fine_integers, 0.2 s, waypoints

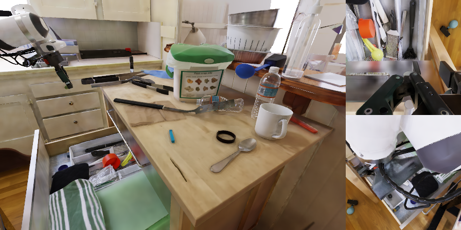R 461 304 19, 27 -11 -96, 30 95 -3, 36. Camera 197 -634 310, 66 58 -47, 68 -73 4
46087,30362,1923,4299,28226,-995,3584

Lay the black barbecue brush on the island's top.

44527,30396,-2067,4334,28248,-634,3577
